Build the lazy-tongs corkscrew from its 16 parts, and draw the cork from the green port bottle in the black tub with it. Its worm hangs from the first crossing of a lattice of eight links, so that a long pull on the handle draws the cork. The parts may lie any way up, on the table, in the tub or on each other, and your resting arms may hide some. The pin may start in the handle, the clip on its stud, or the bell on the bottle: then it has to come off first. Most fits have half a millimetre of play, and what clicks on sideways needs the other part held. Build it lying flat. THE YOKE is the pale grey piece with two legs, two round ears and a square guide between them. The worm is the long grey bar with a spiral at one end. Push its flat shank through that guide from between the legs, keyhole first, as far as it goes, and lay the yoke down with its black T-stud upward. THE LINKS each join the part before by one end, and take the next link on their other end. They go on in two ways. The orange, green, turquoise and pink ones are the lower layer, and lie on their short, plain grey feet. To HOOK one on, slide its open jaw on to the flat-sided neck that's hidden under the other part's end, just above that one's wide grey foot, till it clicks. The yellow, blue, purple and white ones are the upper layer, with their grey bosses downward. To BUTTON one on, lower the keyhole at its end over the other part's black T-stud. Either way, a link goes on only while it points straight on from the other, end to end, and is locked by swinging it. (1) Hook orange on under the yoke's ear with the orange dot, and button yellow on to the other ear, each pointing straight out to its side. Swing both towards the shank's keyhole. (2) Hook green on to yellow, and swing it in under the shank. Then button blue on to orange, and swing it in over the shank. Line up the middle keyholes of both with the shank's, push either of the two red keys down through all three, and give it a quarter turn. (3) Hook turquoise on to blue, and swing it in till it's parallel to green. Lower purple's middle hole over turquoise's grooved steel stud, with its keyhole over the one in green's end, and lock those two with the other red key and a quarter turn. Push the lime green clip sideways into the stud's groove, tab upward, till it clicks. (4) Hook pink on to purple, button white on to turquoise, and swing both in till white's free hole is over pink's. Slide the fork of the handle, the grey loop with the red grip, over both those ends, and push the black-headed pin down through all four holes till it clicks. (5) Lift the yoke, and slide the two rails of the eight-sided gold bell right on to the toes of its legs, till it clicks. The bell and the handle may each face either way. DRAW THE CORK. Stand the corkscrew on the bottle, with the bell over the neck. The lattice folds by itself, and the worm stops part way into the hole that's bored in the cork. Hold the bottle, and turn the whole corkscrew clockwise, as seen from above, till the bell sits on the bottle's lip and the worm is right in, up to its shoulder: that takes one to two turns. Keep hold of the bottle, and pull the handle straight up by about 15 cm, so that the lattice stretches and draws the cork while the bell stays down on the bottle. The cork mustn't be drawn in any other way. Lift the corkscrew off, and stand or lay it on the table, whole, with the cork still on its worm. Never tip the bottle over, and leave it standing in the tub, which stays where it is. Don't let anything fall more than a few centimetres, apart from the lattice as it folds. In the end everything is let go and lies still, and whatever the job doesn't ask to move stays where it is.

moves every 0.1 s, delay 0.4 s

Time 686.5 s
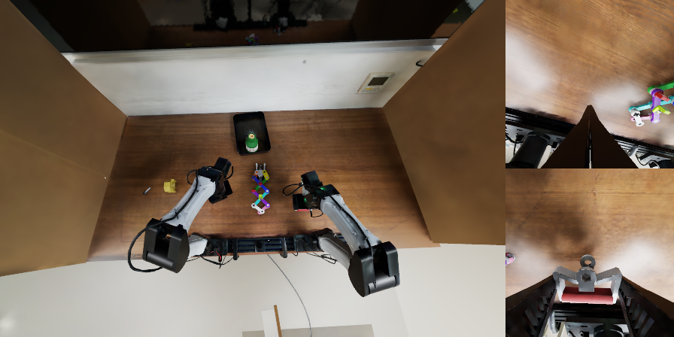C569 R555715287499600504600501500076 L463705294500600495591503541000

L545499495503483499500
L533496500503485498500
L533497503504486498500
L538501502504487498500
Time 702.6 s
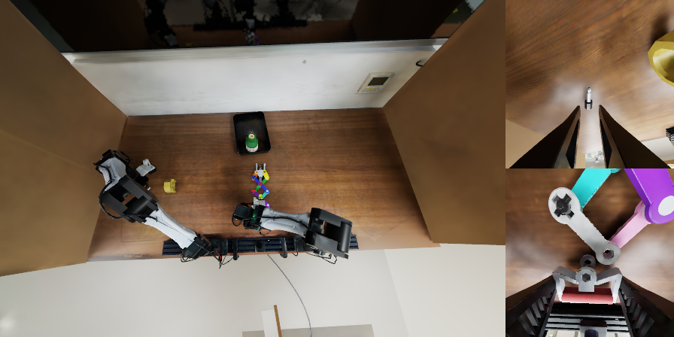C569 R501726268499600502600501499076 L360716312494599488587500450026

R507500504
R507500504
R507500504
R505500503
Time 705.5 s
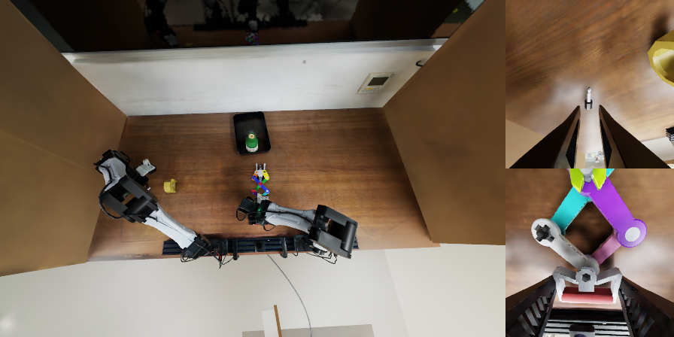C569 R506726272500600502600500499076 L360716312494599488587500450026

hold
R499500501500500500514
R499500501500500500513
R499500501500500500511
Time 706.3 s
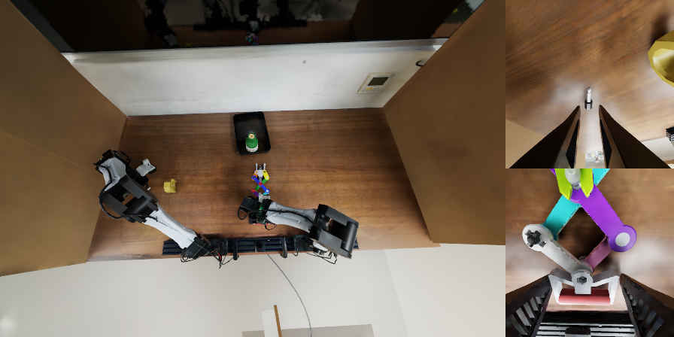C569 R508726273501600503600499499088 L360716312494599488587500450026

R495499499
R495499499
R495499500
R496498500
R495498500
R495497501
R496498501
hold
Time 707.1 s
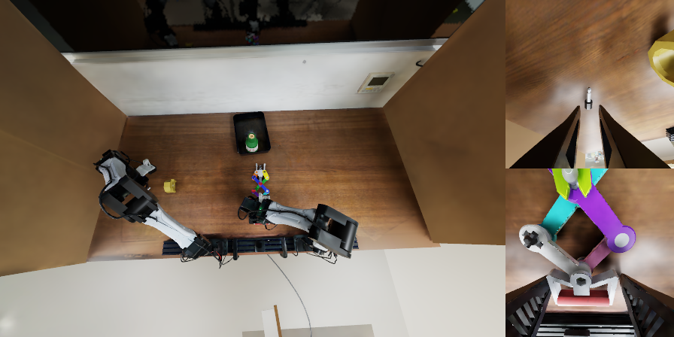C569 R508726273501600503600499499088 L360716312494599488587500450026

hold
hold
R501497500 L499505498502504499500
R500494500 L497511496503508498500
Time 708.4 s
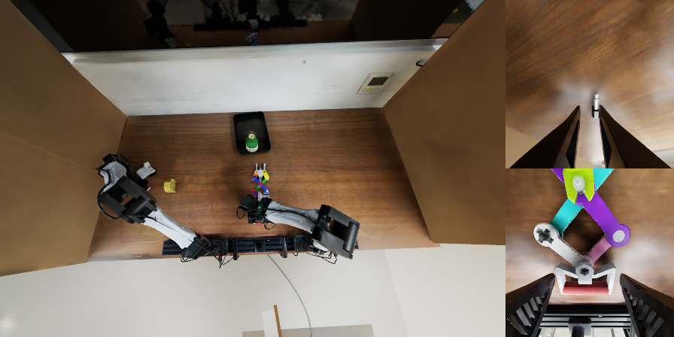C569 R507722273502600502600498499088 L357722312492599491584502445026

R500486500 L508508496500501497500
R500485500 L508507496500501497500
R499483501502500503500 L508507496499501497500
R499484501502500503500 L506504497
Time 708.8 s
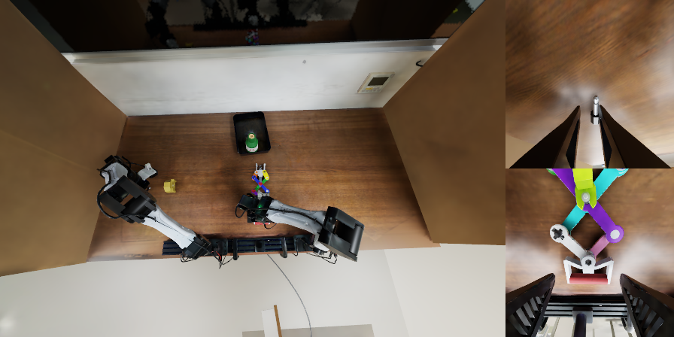C569 R506717274501600502600499499088 L357724311492599491584502445026

R500487500 L503502498
R500491500 L503502498
R501493500
R501493500
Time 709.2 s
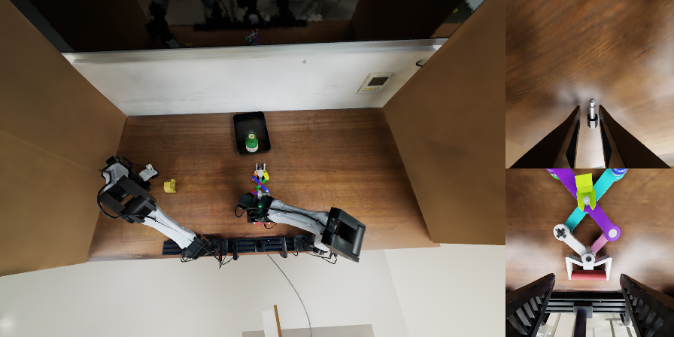C569 R506715274501600502600499499088 L358726311493599491583501445026

R501493500
R501493500
R500494500
R500497500
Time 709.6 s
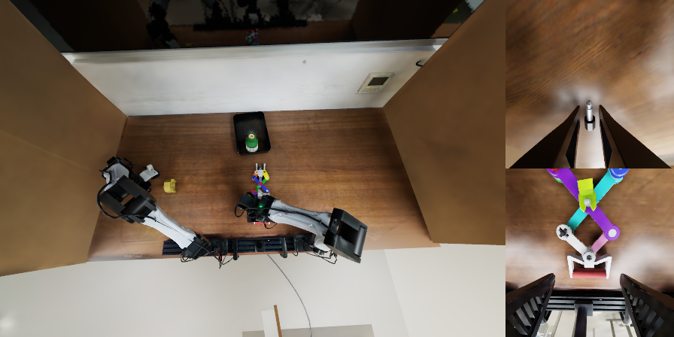C569 R506714274500600502600500499088 L359726310494599491583499444026

hold
L500500500500500500474
L500500500500500500474
L499500501501500500491
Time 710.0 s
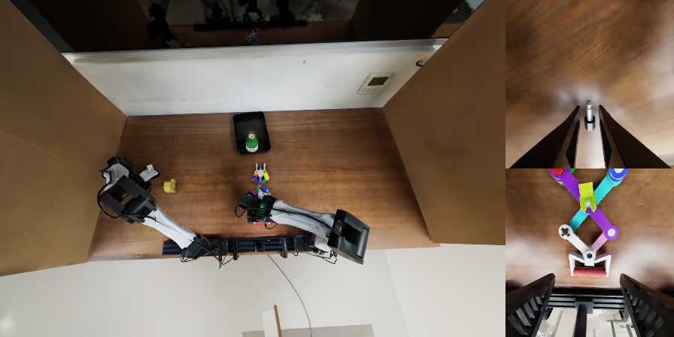C569 R506712274499600503600501499088 L359726310494599491583499444026

L499500501501500500493
L499500501501500500493
L499500501501500500493
R503495509504497500500 L499492501
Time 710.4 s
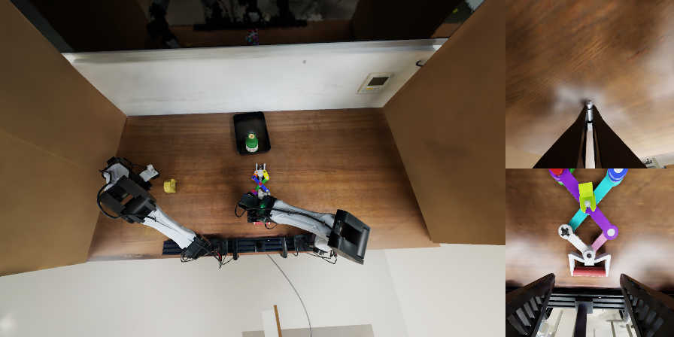C569 R506712274499600503600501499088 L359726310495599490583499444007

R505491517507494500500 L499484501
R509484528512489500500 L499470501
R512481537516485500500 L498456503
R511486530513487499500 L492457509504500505493
R512486531514485498500 L489452512505500507493
R512486535516483498500 L491449509504500506493
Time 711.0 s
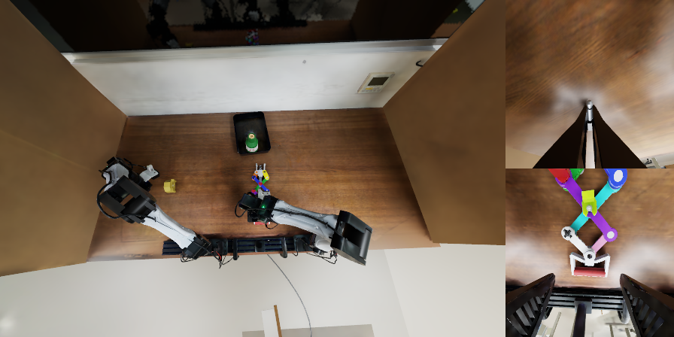C569 R507710275498600507600502502088 L360726309497599489583497444007

R510489529513486498500 L491455509505500506493
R511490526514485497500 L505461511504496506493
R510491526514484496500 L522466510502493503493
R510496521511487496500 L521471509501493503493
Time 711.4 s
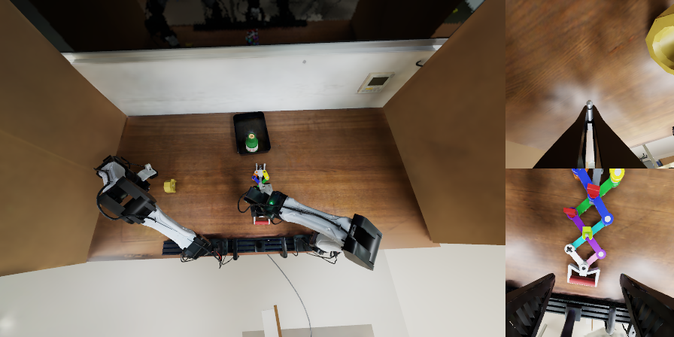C569 R509704284494598520599503514088 L361720308500599487583493445007

R509500515510487494500 L530475509500490502493
R506503512510488494500 L537478506499488500493
R505502512511487495500 L544477503497485499493
R507505508508491495500 L531478505499488501493
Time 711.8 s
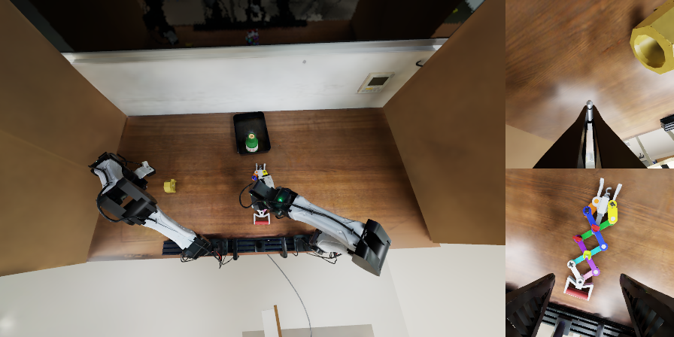C569 R510697294488593534596503528088 L363713309499599487585494447007

R504506505508490494460 L531478506500487502493
R499506504509490495460 L536479504499486501493
R495504504510488495464 L543477502498484499493
R498506501507491495482 L532479505500488501493
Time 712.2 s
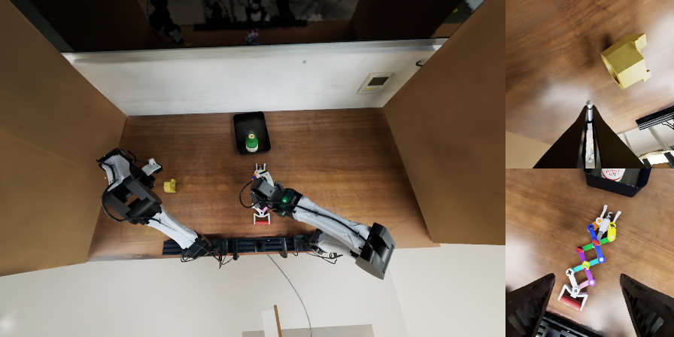C569 R508694298483588543592499539088 L374710309504598483589489455007

R495508498507490495492 L533480505500487501493
R491508497509490495500 L537480503498486500493
R487507496511488495500 L544479502497484499493
R495509497508491495500 L533481505500488500493
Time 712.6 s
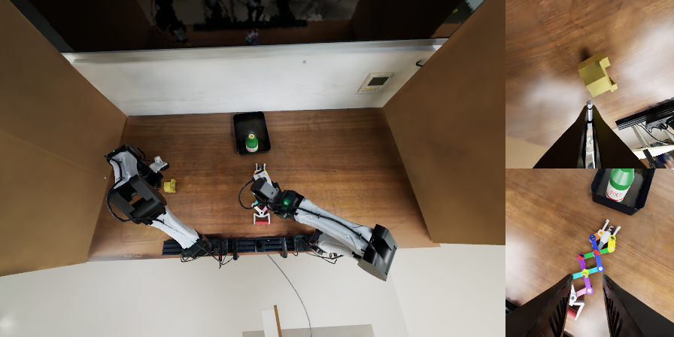C569 R506691300478584550588495547036 L385707310508598479593485465007

R495510497508492494500 L533482504499487500493
R491509497509491495500 L538482502498486500493
R485507496511489496500 L544481501497484499493
R494512497507492494500 L535483503499487500493
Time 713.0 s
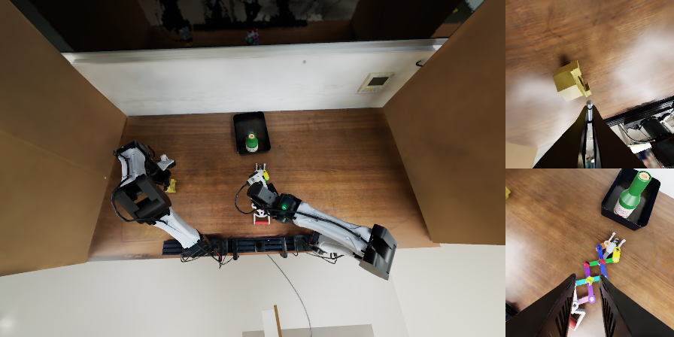C569 R500689300472578556583491555032 L396705310512596476595482476007

R495515497507492493500 L535484503498486499493
R491516499508492493500 L539486501497485499493
R487517498509491493500 L545486500495484498493
R494521499506493492500 L536486502497488499493
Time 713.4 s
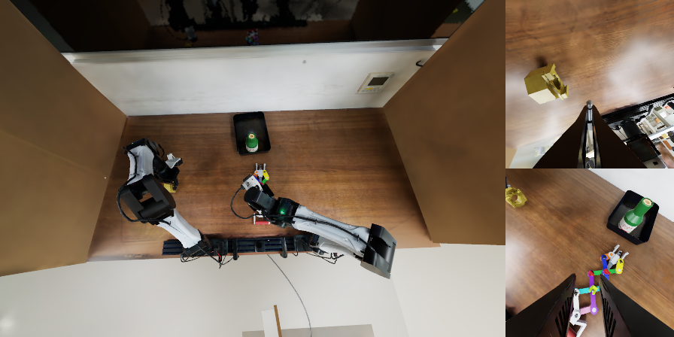C569 R494687299465571561578486561032 L407702310518595474597479487007

R499527504503496491500 L536487502497486499493
R500530509502498492500 L539488501496485498493
R498533512501498492500 L545488500494483497493
R503530509500499492500 L536488501496488498493
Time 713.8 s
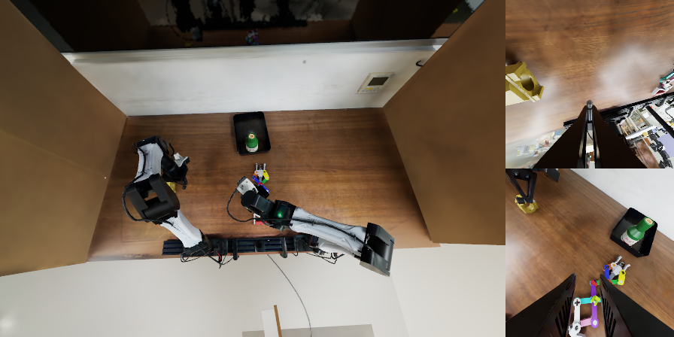C569 R489685299459564565573481565032 L419701311523593471597475500007

R507526505499499493500 L536490500495487498493
R507521502499499494500 L540492500494486497493
R507521502499499495500 L545493499493484496493
R507521501499499495500 L550493500492484496493
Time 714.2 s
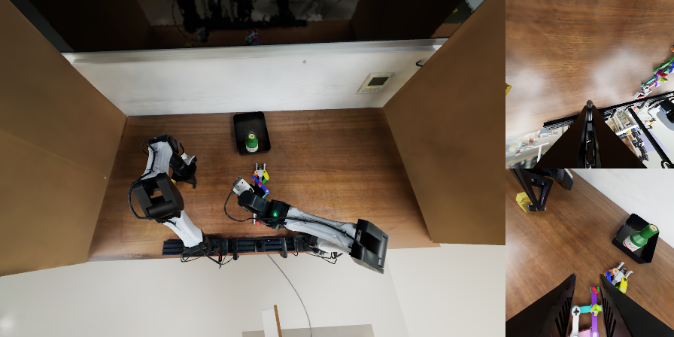C569 R485688301458562566571477567032 L430701311530590469595473512007

R508521501498500495500 L550494502492483496493
R506518500498500495500 L549495503492482496493
R502510500499499497500 L549496502491482495493
R501505499 L550497502490482495493
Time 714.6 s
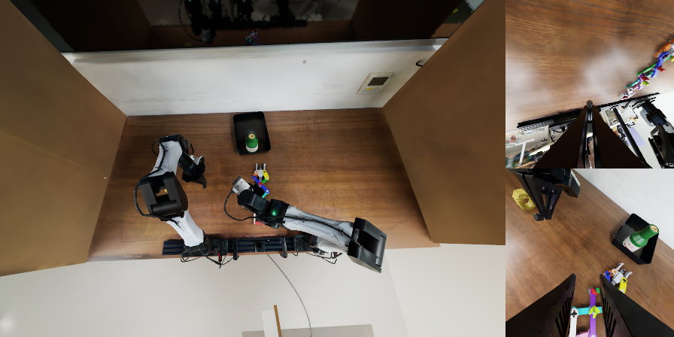C569 R485689302458562566570476567032 L442702311537586465592470525007

R500502499 L550497502490482495493
L547498501489483495493
L541498499489485495493
L534497499490487496493
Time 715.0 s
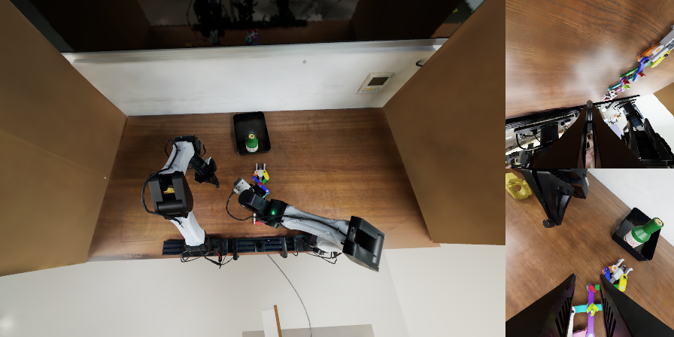C569 R487693302461565565569474567032 L456702311546582465586469540007

L529498499491489497493
L523499499493491498493
L520499498493493498493
L517499498494494499493
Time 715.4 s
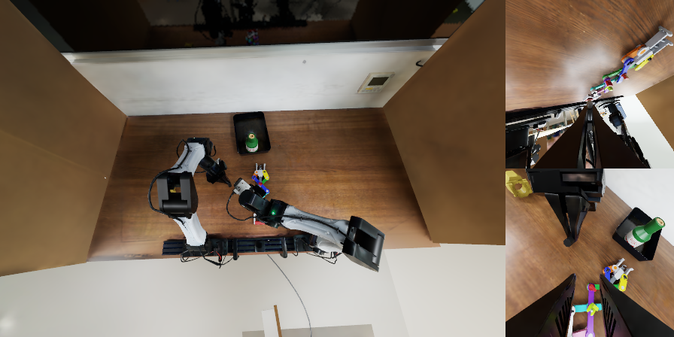C569 R487693302461565565569473568032 L469703312555576466578468553007

L515499498495495499493
L515499498495495499493
L514499498495496499493
L514498498495496499493
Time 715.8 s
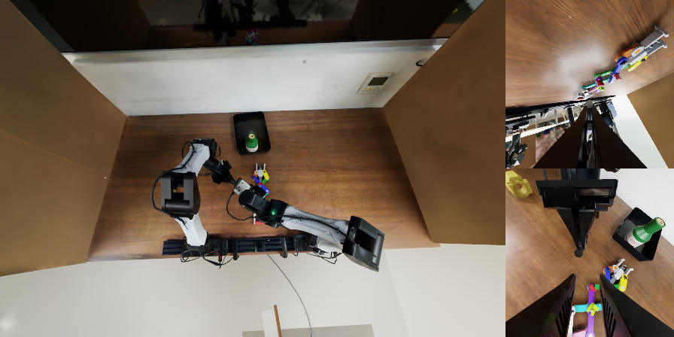C569 R487693302461565565569474568032 L476703312559573467573469561007

L512499498496497499493
L509499498496498500493
L507499497497499500493
L506499498497499500493
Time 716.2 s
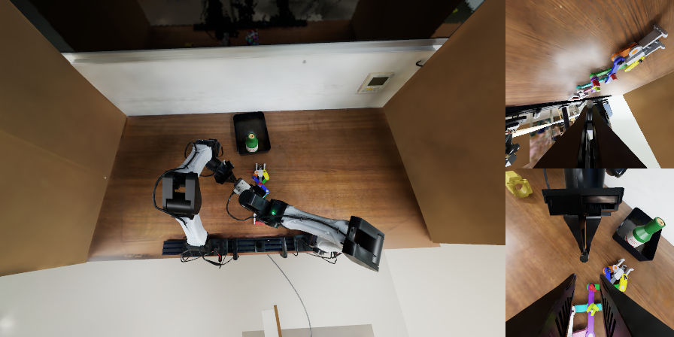C569 R487693302461565565569474568032 L479703312561572467570469564007

L505499498
L505499498
L504500499
L503500500
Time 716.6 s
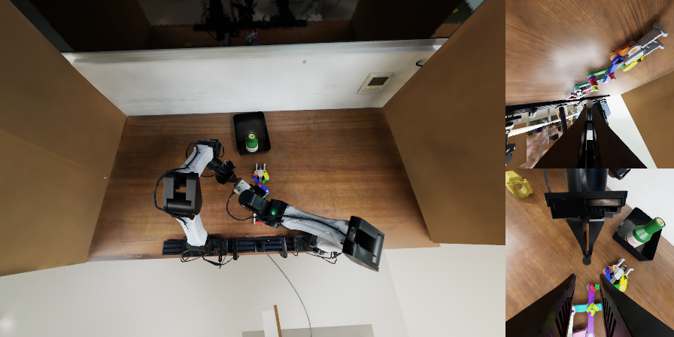C569 R487693302461565565569474568032 L480703312563571468569470566007

hold
hold
hold
hold
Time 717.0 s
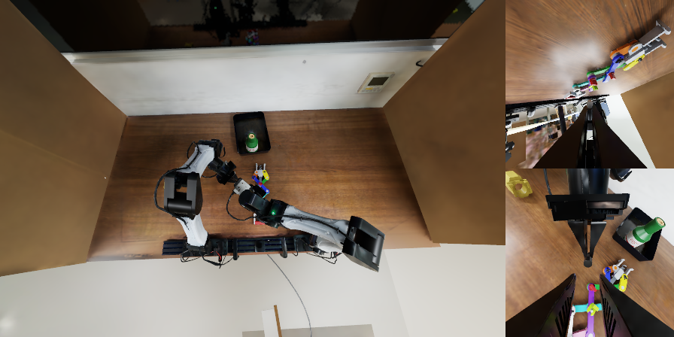C569 R487693302461565565569474568032 L481703311563570467568471567007

R497504504
R495508508
R494512510499501499500
R495512509
R494508508
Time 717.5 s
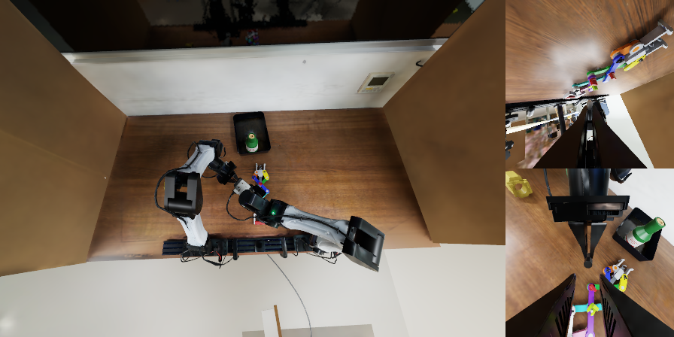C569 R487693302461565565569474568032 L481703311563570466568471567007

R493503507
R494499505
R494499505
R493498506
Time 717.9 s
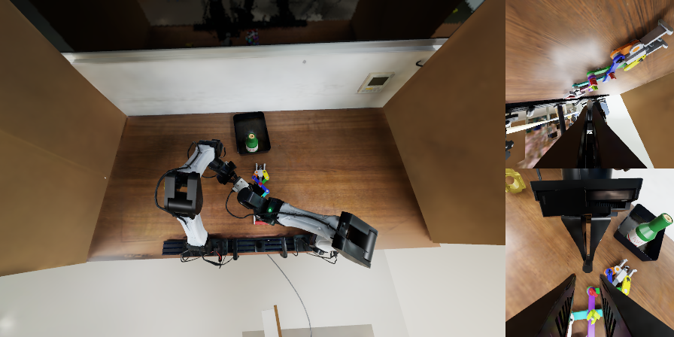C569 R486698305462566565569474567032 L481703311563570466568471567007

R493499507
R493498506
R493496506
R493494505
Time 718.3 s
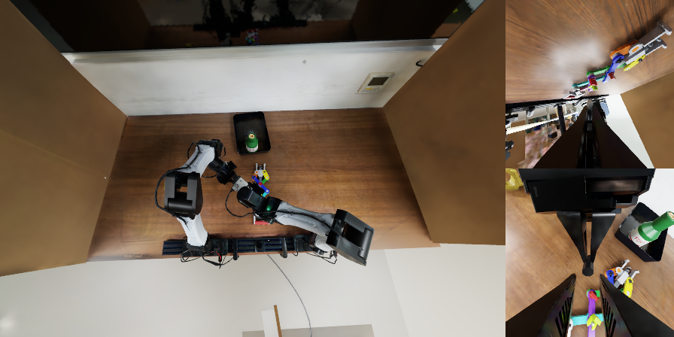C569 R485700306463566565569474567032 L481703312563570467568471567007

R493493504
R493492504
R493491504
R493492504
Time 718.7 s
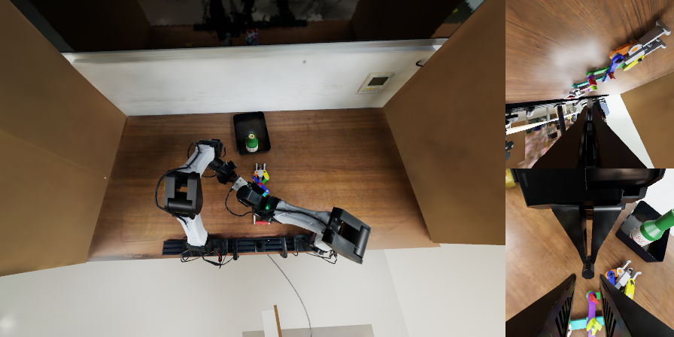C569 R485702307463567565569473567032 L481703312563570467568471567007

R493491503
R495492503
R497495502
R499498501
hold
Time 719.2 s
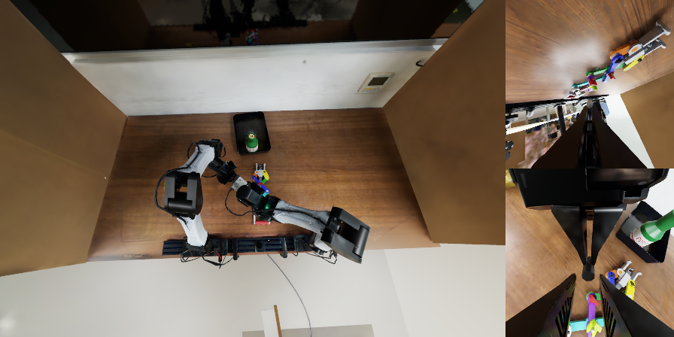C569 R484702307463567565569474567032 L481703312563570467568471567007

R500500500500500500469
R500500500500500500469
R500500500500500500486
R499500500500500500486
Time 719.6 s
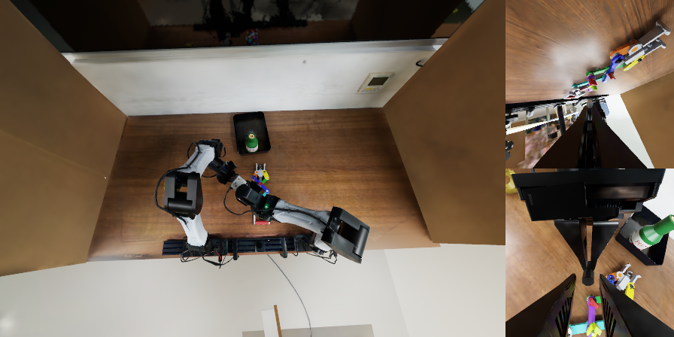C569 R483700308462566565569474567032 L481703312563570467568471567007

R499500499500500500486
hold
L500500500500500500514
L500500500500500500511
L500500500500500500508
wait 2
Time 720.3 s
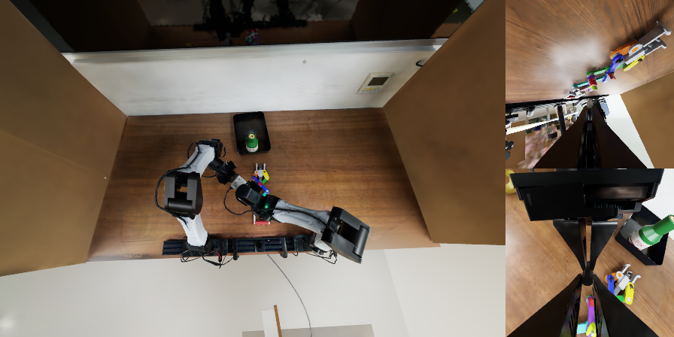C569 R483700308462566565569474567015 L481703312563570467568471567008

hold
L495495502
L490491505
L483485509
L478482512
L476489511504498505500
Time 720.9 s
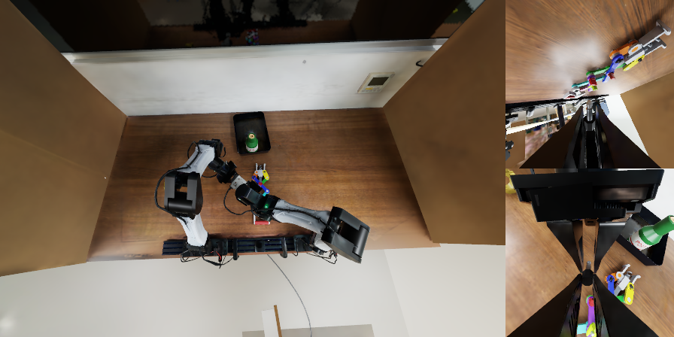C569 R483700308462566565569474567015 L481703312563570466568471567018

L477500507506496510500
R504501496498497497490 L474507501506494516500
R507501492496495495490 L470506498506491521500
R511500486492491491490 L465504495505489524500
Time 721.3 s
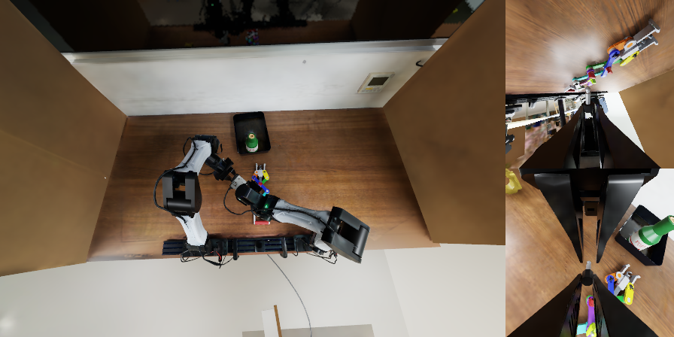C569 R483700308462565565569474567015 L478697314563569465568472568018

R511494482491487491490 L464505495504488526500
R510488481491485492490 L463507494503487527500
R509486480491484493490 L463509493503486527500
R509488479490483492490 L462508494504486527500
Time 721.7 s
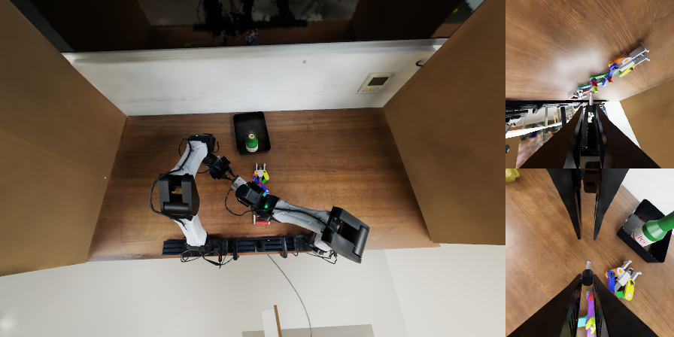C569 R486703306465571561566472570015 L473699316556579473568476569018

R509490479489483492490 L462508494505486527500
R509491479489483492490 L461507494505486528500
R509491478489483492490 L461507494505486528500
R510491477489483492490 L460507494505486528500
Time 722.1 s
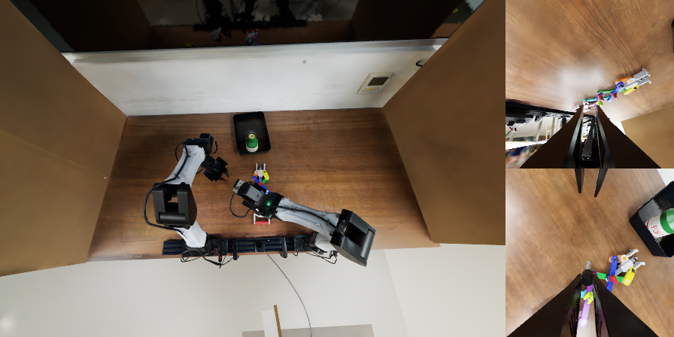C569 R491704300470583547552473581015 L465700316539591483564487575018

R510492478489483492490 L461506494505487528500
R511494478489483492490 L461505494506487528500
R512496478489483491490 L461504495506486528500
R512498476488483490490 L460504494507486529500
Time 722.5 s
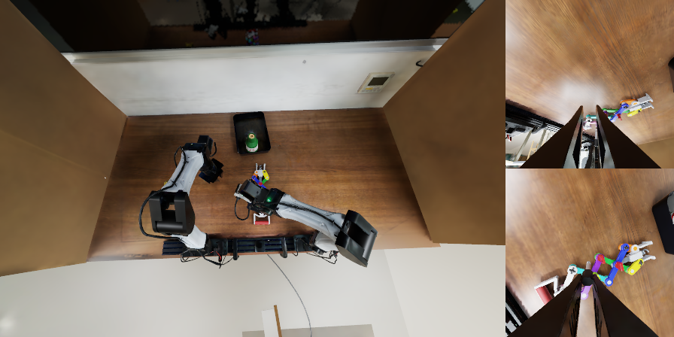C569 R497703293478593530536479591015 L456703316519598492556496582018

R512500476487482489490 L460503495507486529500
R510507477487483490490 L459502494507486529540
R510512479488484491490 L459501495507486529540
R506520484491489494490 L459500495508487529540
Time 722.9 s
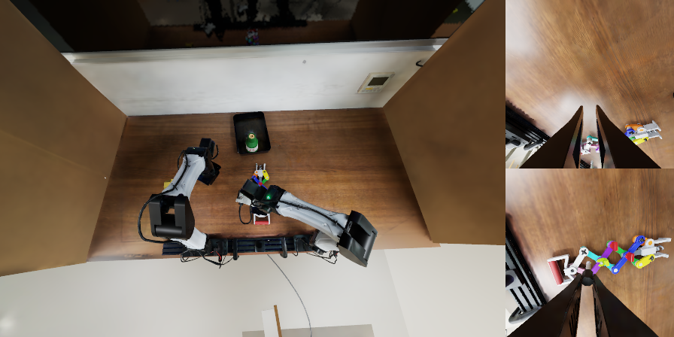C569 R502702286487598516520487597015 L448705316496600497547504588018

R503524489494492497490 L460500495508487529523
R503519490496495499490 L460501494507487530512
R507515489496496498490 L459502493506487530500
R507510488496497498490 L459504492505486530500
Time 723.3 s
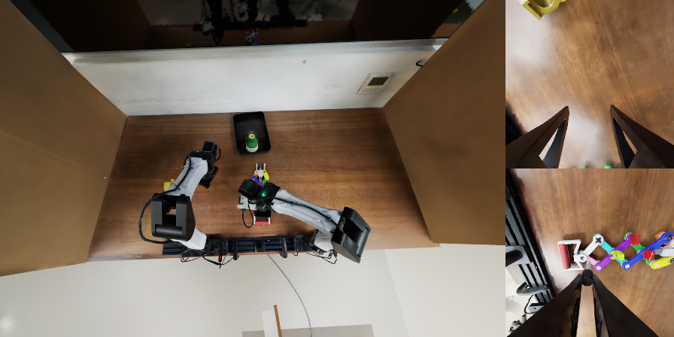C569 R506704281497600503505497600015 L439708316473596501535509593062

R506508489496498498490 L459504492505486530500
R506508489496498498490 L459502493506487530500
R506508489496498498490 L459501492506487530500
R505507491497498499490 L460499491506488530500
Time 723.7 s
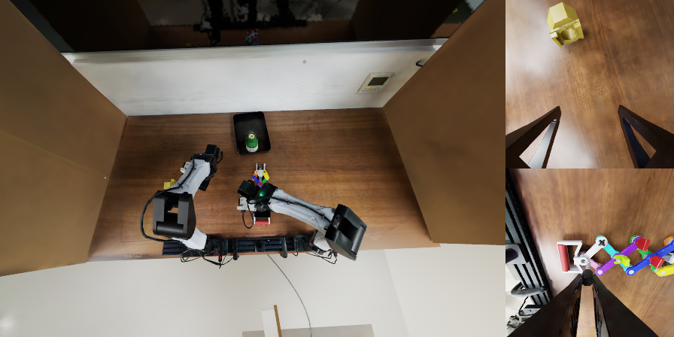C569 R506707281498600502502498600015 L430709316451587503521509597079

R503504495 L461499492507488531500
R501502497 L460499492507489528500
L462499492506491524500
L466497492505493520500
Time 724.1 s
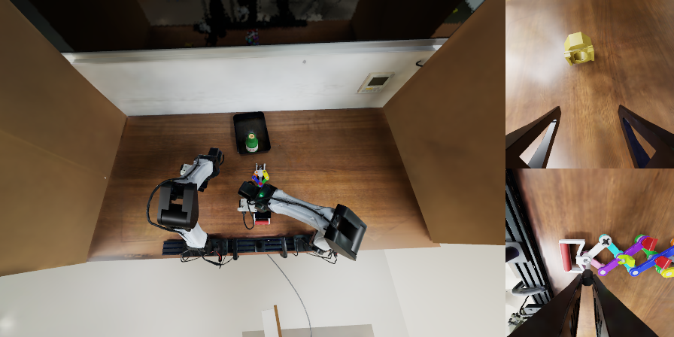C569 R507708279499600500501500600015 L422711316432573499508508599079

L474496491502495516500
L478498491501497513500
L480499492500499510500
L481500491499499508500
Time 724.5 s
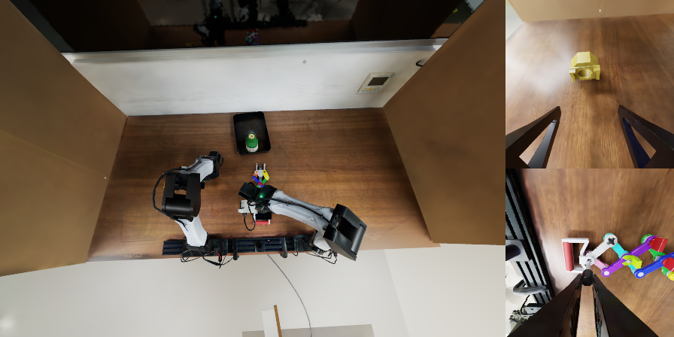C569 R507709278499600498500502600015 L413714316419558495496503600079

L482500489496500508500
L483500489496500507500
L483501488495501507500
L485500488494501506500
